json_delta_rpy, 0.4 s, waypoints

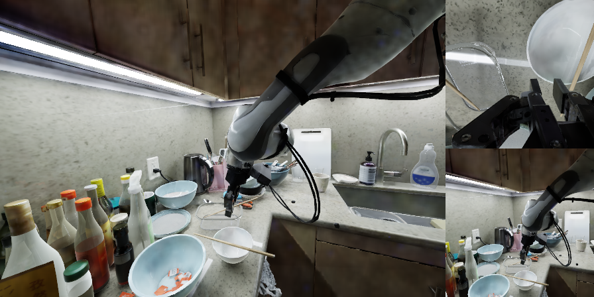R 634 112 286, 18 12 -98, -58 81 -1, 22. Camera 261 405 571, 79 -59 -15, -60 -80 -5

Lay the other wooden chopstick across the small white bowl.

{"arm": {"position": {"x": 71.9, "y": -52.2, "z": -13.7}, "rotation": {"roll": -4.3, "pitch": 5.1, "yaw": 8.6}}}
